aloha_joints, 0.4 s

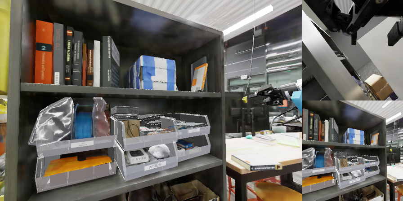R joints -29 -61 -36 -154 47 140 -45, 332 273 470, 8 97 -24, 76 -21 -62, 54. Camera -534 89 446, 61 79 3, 79 -61 0
[-0.511, -1.072, -0.629, -2.681, 0.821, 2.448, -0.789, 0.61]

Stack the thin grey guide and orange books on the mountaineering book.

[-0.641, -1.298, -0.194, -2.812, 0.797, 2.609, -0.660, 0.61]
